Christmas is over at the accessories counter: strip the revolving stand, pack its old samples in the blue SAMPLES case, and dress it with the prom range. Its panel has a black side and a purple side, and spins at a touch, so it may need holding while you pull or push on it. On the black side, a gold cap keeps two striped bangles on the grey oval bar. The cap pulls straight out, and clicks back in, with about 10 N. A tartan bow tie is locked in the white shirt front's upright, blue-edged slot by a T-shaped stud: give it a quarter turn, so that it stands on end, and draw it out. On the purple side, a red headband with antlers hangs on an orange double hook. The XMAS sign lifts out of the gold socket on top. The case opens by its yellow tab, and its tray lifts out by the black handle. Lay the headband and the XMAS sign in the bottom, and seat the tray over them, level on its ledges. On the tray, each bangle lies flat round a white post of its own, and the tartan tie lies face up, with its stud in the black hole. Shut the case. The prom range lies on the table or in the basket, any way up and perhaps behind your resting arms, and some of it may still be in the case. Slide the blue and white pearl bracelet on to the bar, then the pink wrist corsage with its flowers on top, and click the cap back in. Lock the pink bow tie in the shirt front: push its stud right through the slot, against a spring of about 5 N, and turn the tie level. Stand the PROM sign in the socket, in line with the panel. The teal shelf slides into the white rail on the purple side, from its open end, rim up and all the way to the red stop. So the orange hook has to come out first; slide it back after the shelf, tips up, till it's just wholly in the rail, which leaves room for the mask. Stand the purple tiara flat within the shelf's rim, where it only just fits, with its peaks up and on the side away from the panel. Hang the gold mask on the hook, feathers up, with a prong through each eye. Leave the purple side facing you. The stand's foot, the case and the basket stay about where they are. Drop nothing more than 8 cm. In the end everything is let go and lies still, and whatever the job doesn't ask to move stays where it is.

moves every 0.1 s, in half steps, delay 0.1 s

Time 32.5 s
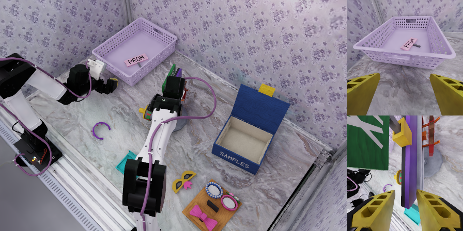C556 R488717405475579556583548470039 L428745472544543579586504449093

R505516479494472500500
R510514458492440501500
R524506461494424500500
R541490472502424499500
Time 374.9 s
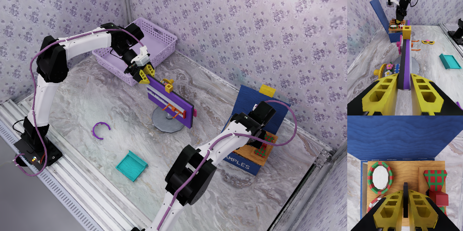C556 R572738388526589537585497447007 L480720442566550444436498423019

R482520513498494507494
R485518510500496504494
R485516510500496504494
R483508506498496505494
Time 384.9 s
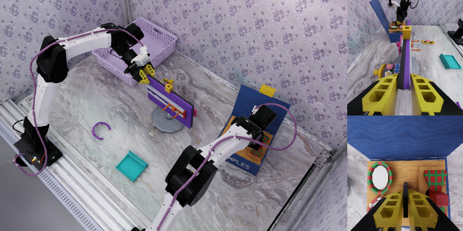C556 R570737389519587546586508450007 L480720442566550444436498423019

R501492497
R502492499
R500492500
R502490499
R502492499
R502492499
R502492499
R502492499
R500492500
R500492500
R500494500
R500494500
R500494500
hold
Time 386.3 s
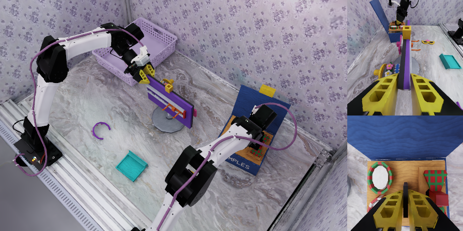C556 R570736388519587546586508450007 L480720442566550444436498423019

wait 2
R501504502
R501504502
R499512503495500498494
R498518501488500496494
R499524503485500495494
R497530503481500494494
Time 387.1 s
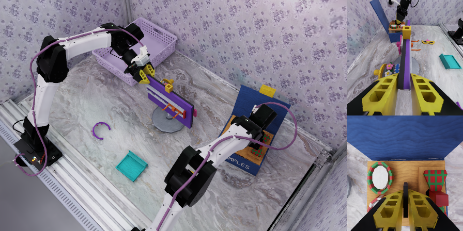C556 R570735388522587544586505448007 L480720442566550444436498423019

R494538511484498498494
R487546518485496501494
R483550524489492504494
R480552525490492506494
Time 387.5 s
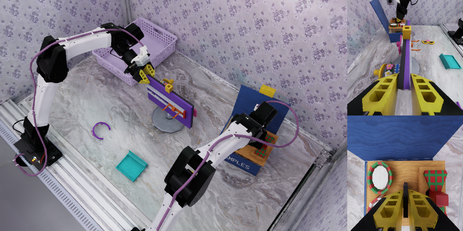C556 R572733386527588540584499446007 L480720442566550444436498423019

R479558523492492507494
R480560520490492508494
R479562519493492509494
R480562520493492509494
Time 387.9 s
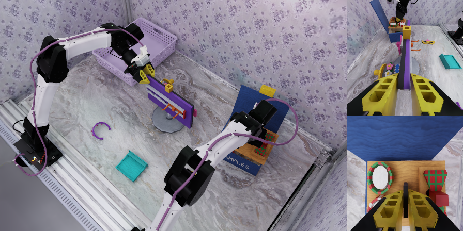C556 R572733387528588539584498446007 L480720442566550444436498423019

R481556518493494509494
R488540513496496506494
R496516506
R499514503
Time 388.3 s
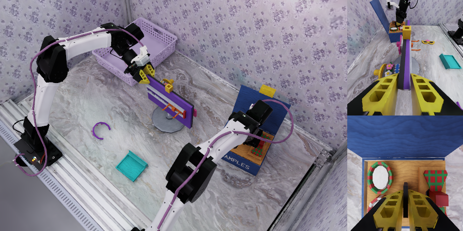C556 R570738389525590537586497449007 L480720442566550444436498423019

R496512501
R498512501
R498512501
R498512501
R498512501
R496512501
R495504498498498505494
R489496494497498508494
R492482495498498505494
R492472495
R495462498500500504494
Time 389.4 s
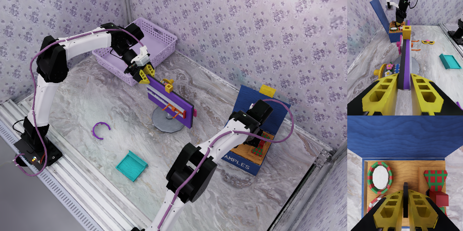C556 R570738389525590536586497449007 L480720442566550444436498423019

R496454500503500501494
R496456500
R497458499
R497460499
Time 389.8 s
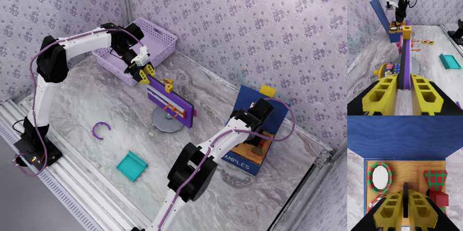C556 R570738389523591536586498449007 L480720442566550444436498423019

R499460496
R500460496
R500460496
R500462496
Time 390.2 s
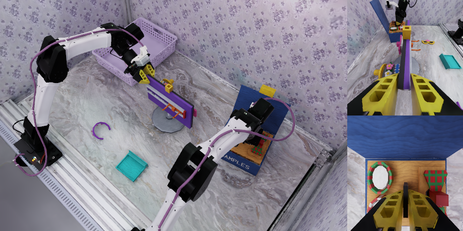C556 R570737389522591536586499450007 L480720442566550444436498423019

R500468496
R500474496
R501476497
R504474499
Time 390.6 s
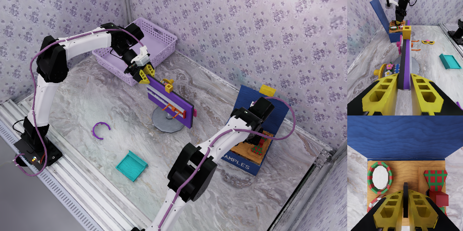C556 R569736389521591536586499450007 L480720442566550444436498423019

R504476499
R504478499
R502482499
R502492499
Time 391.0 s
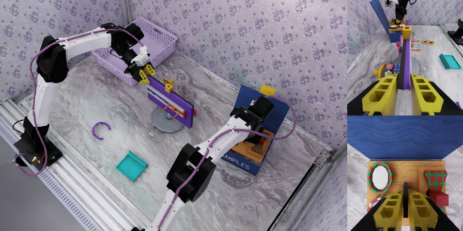C556 R569734389523590537586499450007 L480720442566550444436498423019

hold
R503506501
R503506501
R502506499
R502506499
R503506501
R501506502
R503504501
R503504501
R501504502
R502500506507500502494
R505496509514500503494
R507494506517500504494
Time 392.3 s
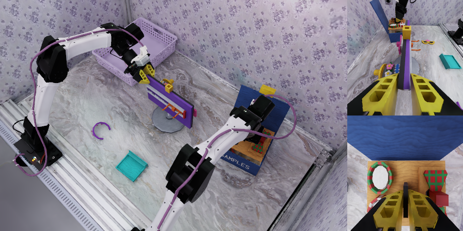C556 R570732389523590538586499449007 L480720442566550444436498423019

R502496506517500504494
R501504497513500506494
R499504498510500505494
R497504499508498503494
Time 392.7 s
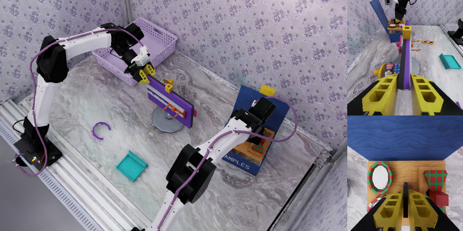C556 R570734390522588541586503449007 L480720442566550444436498423019

R495508498507498502494
R494506496505498502494
R496502495
R497492499507500502494
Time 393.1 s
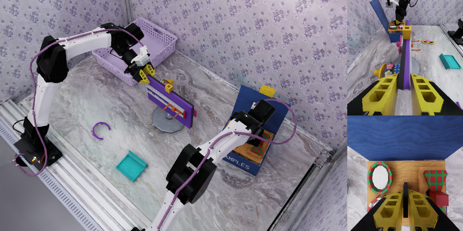C556 R570736390521588542586503449007 L480720442566550444436498423019

R497492499507500502494
R497492499507498502494
R497492499507498502494
R499492498
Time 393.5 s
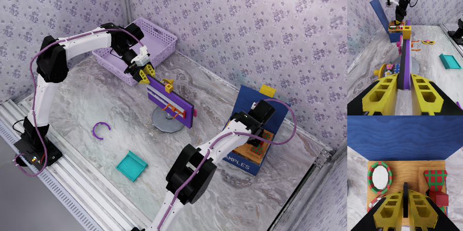C556 R570736390521588543586504449007 L480720442566550444436498423019

R500494500
hold
hold
hold
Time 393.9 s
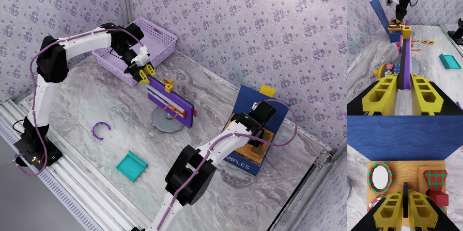C556 R570735390521587545586506449007 L480720442566550444436498423019

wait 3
R500508500
R500512500499500498494
R501516497
R505512496
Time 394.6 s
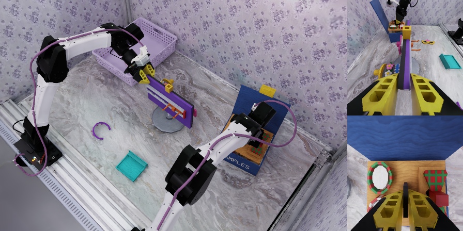C556 R569736389520587545586506449007 L480720442566550444436498423019

R507510497
R508508499
R507512497
R506514498
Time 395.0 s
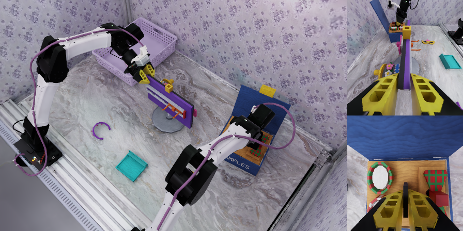C556 R569739389520587544586506449007 L480720442566550444436498423019

R504512500
R504512499
R504512499
R501514497497500499494
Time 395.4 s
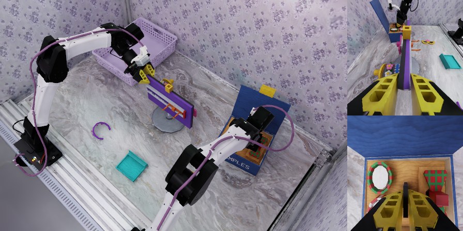C556 R569741389520587544586506449007 L480720442566550444436498423019

R502508499
R502504499
R501504497
R502504499
R504504499
R501504497
R502504499
R502504499
R502504499
R503504497
R502504499
R502504499
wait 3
R500508500497500499494
R501512502495500498494
R499516503493500498494
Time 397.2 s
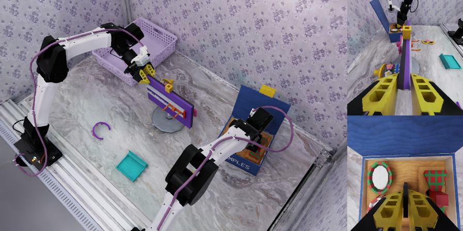C556 R569742389521587544586505449007 L480720442566550444436498423019

R501522502492500497494
R503526501490500497494
R503530501489500498494
R503534501489502498494
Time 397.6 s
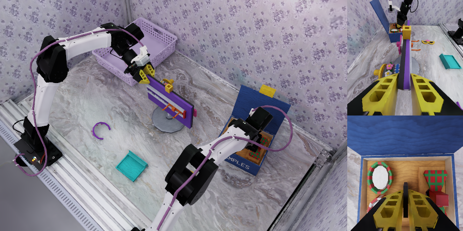C556 R569742389522588543586503449007 L480720442566550444436498423019

R503538501489502498494
R501540504489502500494
R501542504490500502494
R501538504490500502494
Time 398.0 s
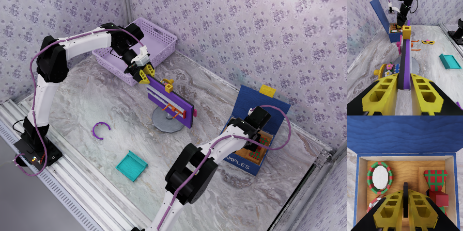C556 R569744389523588540586500449007 L480720442566550444436498423019

R501532504492500501494
R501524504
R501522502
R501522502494500502525
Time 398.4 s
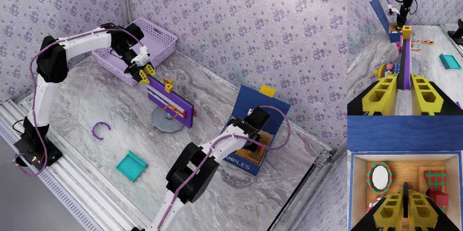C556 R570745389523589539586500449007 L480720442566550444436498423019

R501522502494500502525
R498522501496500501518
R493522498
R491518499
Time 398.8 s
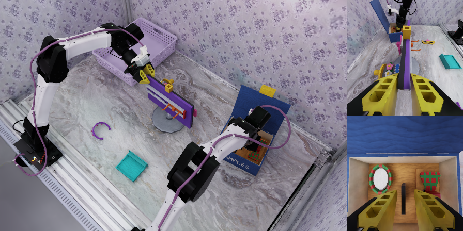C556 R571746389525589538586498449031 L480720442566550444436498423019

R491516499
R491512499
R493510498
R495510498
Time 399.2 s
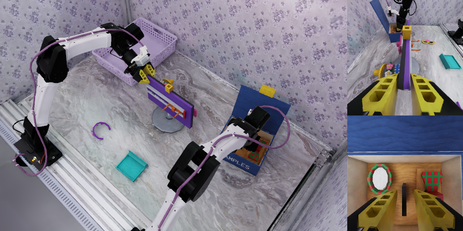C556 R570747389524590538586498449031 L480720442566550444436498423019

R496506500
hold
hold
hold
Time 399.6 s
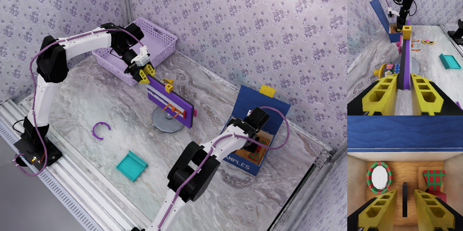C556 R570748389524590537586498449031 L480720442566550444436498423019

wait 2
R492472490496490500500
R487444482492480497500
R493406492495458481540
R505366509499438464540
R516344526503418445540
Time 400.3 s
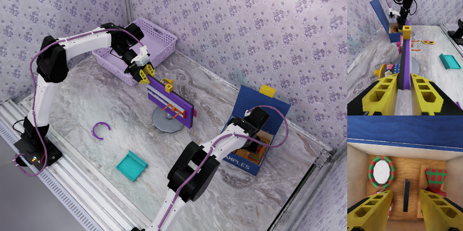C556 R569746388522591535591494459060 L480720442566550444436498423019

R521336533505406436523
R517340534501400429513
R515342535499398425500
R515344535497400420500
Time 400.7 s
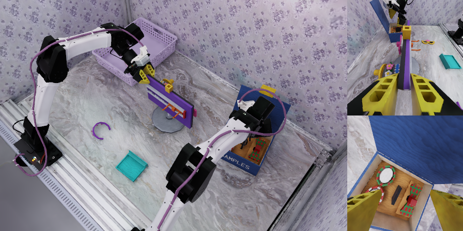C556 R573732394528584546595468501092 L480720442566550444436498423019

R513344534496402416500
R513346534496410416500
R514344537498418417500
R516364543501434431500
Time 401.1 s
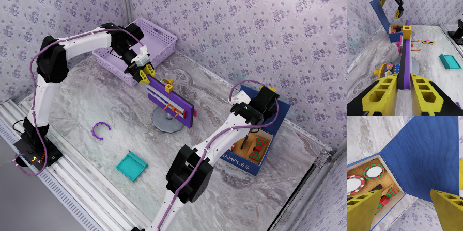C556 R577717400534575556567439542092 L480720442566550444436498423019

R515396546502450444500
R512452543500466466500
R507502536497478486500
R503512525499486496500
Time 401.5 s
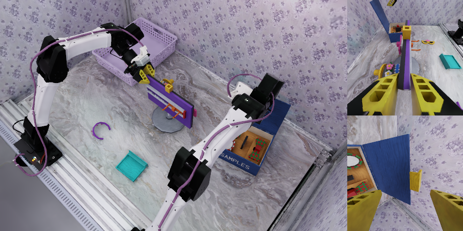C556 R580703407539565566536424554092 L480720442566550444436498423019

R499498513501492497500
R493476505506494498500
R493468505507496497500
R493468505507496497500
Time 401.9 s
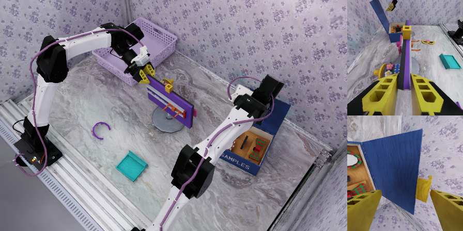C556 R581707408537567565534425557092 L480720442566550444436498423019

R493468505507496497500
R493468505506496498500
R494468502506496498500
R496472501
R495492498
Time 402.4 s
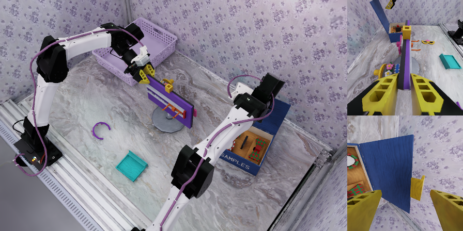C556 R581704409537564567532423555092 L480720442566550444436498423019

R496498495
R498498494
R498498494
R499496496
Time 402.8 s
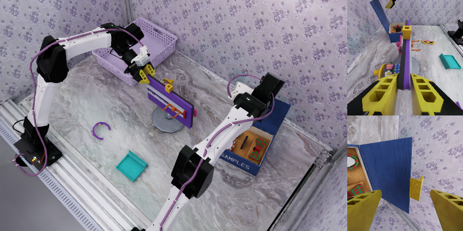C556 R580704409536564567533424556092 L480720442566550444436498423019

R501494497
R501494497
R502494499
R502496499
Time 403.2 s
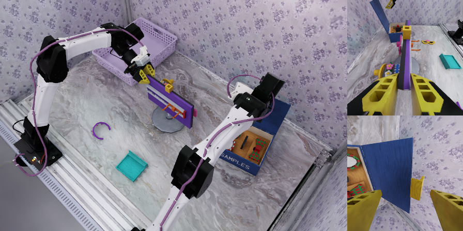C556 R580704409536565567533424556092 L480720442566550444436498423019

R502496499
R502496499
R502496499
R502496499
R502496499
R502496499
hold
R507508508
R515520516
R517532523
R521550528
R522574530495502504500
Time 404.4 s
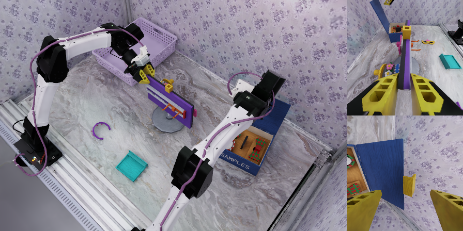C556 R581699410538561569530421553092 L480720442566550444436498423019

R520584531492502507500
R517580528494502507500
R517570528495502504500
R513560523495502504500
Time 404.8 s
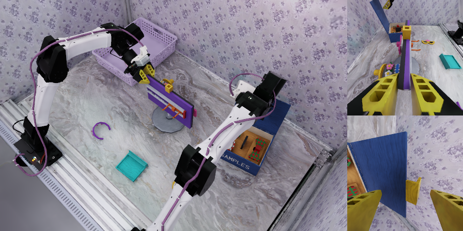C556 R583705412537563568531422555092 L480720442566550444436498423019

R512554521
R511550517
R508548516
R508548516
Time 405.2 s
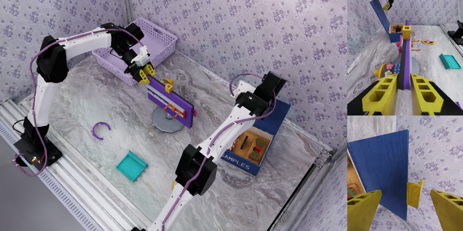C556 R583706413537563568531422555092 L480720442566550444436498423019

R508544514
R507530508
R507508502
R506496498
